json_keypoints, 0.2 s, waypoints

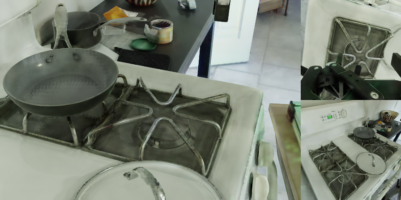R 288 -92 195, 4 24 -97, 2 97 25, 79. Camera 339 510 434, 9 -82 -57, -99 -11 0
{"arm": {"points": [283.6, -121.3, 311.1, 286.9, -140.2, 182.7, 288.8, -43.8, 207.0]}}

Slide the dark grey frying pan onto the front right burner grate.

{"arm": {"points": [323.3, -138.8, 300.8, 325.2, -150.6, 172.7, 329.7, -61.6, 198.1]}}
